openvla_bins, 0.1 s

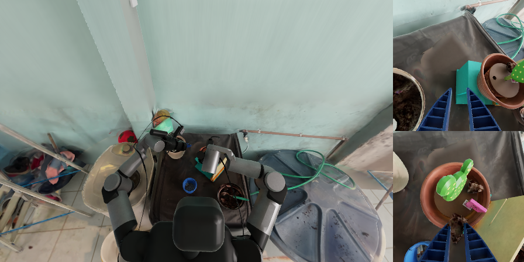R 73 178 970, 2 17 99, 100 7 -3, 18. L -53 95 1037, 65 13 75, 72 23 -66, 21. Camera 1063, 1 -66 -75

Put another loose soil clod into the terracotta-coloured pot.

128 128 129 128 128 128 29 128 128 128 128 128 128 54
